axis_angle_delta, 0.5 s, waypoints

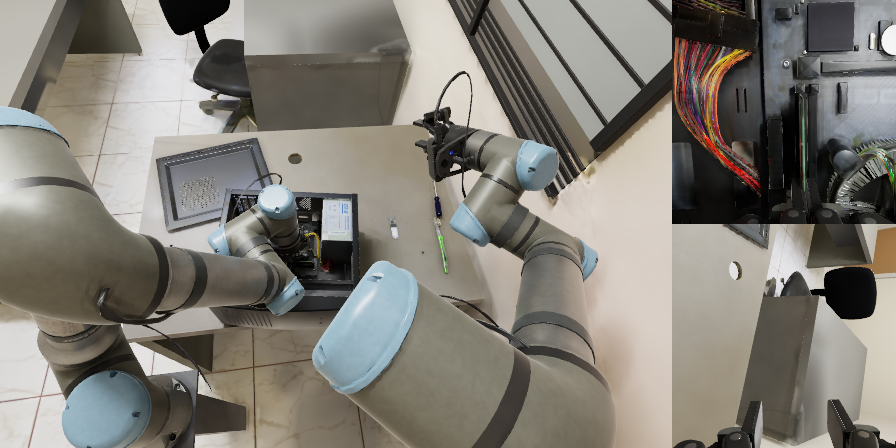R 496 -322 388, 79 31 -53, 49 20 85, 46. L 342 11 65, 0 0 -100, 99 -14 0, 3. Camera -60 -14 980, 48 -12 -87, -13 -99 6

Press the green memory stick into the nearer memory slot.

right rotation: -0.13 -0.96 0.25 0.1
left position: 0.0 0.1 -0.4; rotation: 0.75 0.52 -0.42 0.1; gripper: 0.0
